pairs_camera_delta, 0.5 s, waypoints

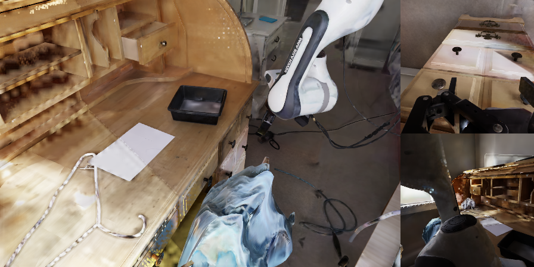R 219 -25 1012, -21 54 82, -43 70 -57, 87. Camera 525, 0 -80 -60

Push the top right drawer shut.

done
